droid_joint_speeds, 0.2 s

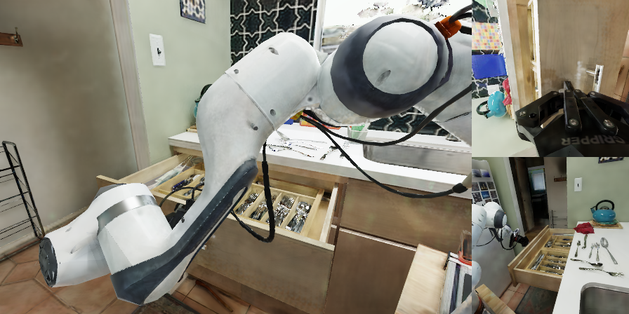R joints 28 55 21 -79 -69 80 53, 587 237 -90, 24 -88 -42, -12 40 -91, 0. Camera 137 522 298, 67 -66 -34, -70 -71 0

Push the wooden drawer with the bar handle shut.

[-0.15, -0.12, -0.04, -0.22, -0.08, 0.14, 0.02, 1.00]
